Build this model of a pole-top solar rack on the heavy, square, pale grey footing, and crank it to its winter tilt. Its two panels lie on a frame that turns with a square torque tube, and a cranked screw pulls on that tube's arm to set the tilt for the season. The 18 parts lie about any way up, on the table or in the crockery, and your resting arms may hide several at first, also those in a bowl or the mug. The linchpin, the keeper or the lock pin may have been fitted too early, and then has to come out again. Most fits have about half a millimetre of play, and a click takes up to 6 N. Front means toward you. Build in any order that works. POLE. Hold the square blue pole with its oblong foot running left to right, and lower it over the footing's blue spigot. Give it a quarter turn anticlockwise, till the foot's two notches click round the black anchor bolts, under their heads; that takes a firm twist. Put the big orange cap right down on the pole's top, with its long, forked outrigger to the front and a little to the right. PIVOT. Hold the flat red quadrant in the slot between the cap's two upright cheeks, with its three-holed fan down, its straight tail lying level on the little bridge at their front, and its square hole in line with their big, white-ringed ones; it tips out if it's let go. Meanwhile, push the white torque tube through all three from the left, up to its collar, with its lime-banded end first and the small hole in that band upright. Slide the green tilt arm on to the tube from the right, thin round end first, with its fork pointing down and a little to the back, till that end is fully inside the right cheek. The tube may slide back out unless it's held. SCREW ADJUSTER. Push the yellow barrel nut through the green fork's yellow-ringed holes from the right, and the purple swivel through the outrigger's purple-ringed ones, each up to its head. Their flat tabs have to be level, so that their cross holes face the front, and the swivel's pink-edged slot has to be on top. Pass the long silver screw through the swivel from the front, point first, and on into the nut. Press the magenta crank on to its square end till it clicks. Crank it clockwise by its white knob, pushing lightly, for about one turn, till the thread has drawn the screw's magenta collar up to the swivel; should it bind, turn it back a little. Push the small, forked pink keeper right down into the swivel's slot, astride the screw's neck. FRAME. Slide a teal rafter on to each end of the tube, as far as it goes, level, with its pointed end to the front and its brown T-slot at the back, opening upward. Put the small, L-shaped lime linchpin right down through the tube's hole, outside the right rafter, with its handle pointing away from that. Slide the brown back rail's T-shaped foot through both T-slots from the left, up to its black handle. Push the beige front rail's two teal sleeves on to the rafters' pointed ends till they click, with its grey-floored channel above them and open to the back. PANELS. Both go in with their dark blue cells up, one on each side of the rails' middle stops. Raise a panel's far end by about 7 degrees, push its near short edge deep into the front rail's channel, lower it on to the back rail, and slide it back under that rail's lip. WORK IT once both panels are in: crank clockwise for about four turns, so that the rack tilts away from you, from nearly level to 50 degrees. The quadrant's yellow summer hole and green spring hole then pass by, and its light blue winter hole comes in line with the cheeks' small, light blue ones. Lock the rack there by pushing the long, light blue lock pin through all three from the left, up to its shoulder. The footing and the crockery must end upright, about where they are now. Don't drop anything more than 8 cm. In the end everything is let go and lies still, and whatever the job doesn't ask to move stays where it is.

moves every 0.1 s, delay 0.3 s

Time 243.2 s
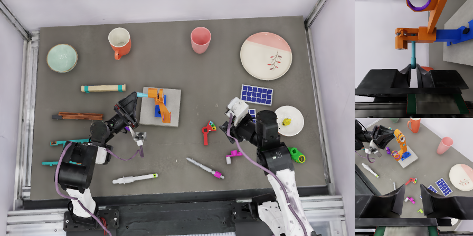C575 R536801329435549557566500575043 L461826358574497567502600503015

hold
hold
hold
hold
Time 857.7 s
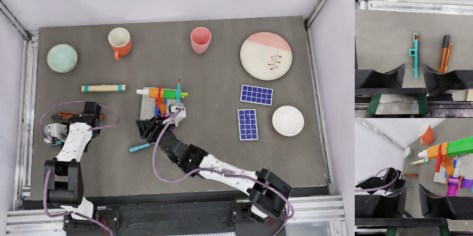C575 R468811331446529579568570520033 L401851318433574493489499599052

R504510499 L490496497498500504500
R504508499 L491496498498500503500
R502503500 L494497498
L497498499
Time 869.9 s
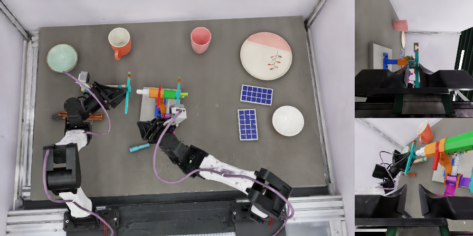C575 R468813330446530579569570520033 L453818360573504568503400503028

L500496497
hold
L499502500
L499504501
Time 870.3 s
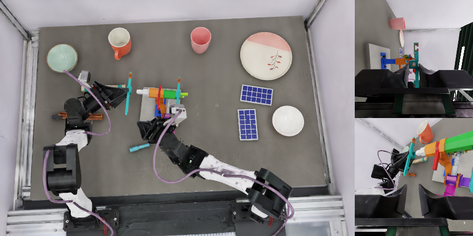C575 R468813330446530579569570520033 L454815358575501566503400498027

L499504501
L499504501
L499503501
L499503501
L499503501
L499503501
L500503501
L501503501
L502504500498500501490
L502503500
L502502500498501502490
L505499500
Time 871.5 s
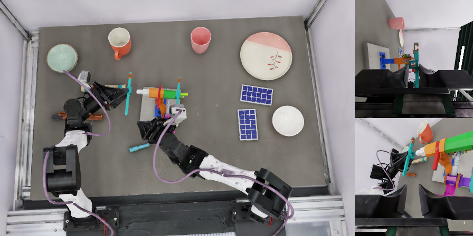C575 R468813330446530579569570520033 L454815358575501566503400499027

L507497499
L507493500503501502490
L505492500504501502490
L502491501505500501490
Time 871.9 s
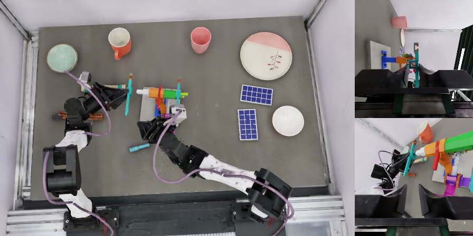C575 R468813330446530579569570520033 L454817358575504566503400504027

L501491502505500501490
L501490502505500501490
L501490502505500501490
L501491502505500501490
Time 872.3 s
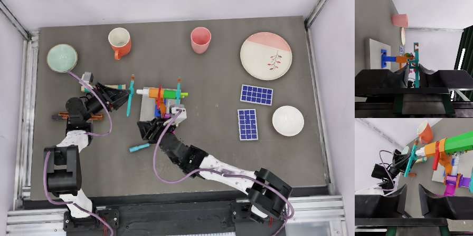C575 R468813330446530579569570520033 L455818357576505565503400505027

L501491502505500501490
L501492502504500501490
L500493502504500501490
L500494502503499501490
L500495502
L500498501
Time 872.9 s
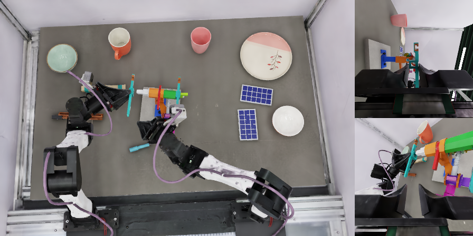C575 R468813330446530579569570520033 L456816357576505565504400502027

hold
hold
hold
L501501501
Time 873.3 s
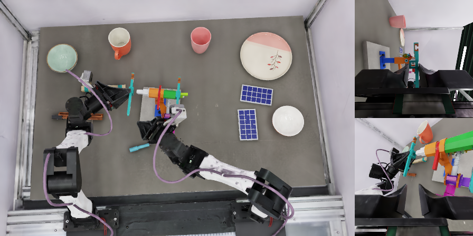C575 R468813330446530579569570520033 L456815358576504565505400500027

L503502501
L505502501
L506502500
L505503500
L505503500
L505503500
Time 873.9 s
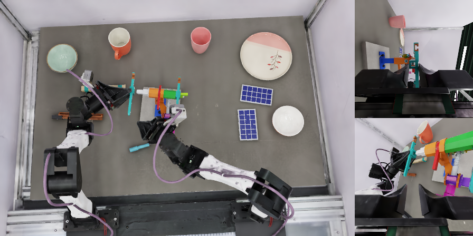C575 R468813330446530579569570520033 L457815358576503565505400500027

L505503499
L504503499
L502503499
L501503499
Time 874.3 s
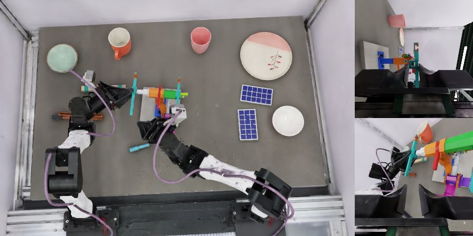C575 R468813330446530579569570520033 L458815358576503565505400500027

L500503499
L500503499
L500503498
L500503499
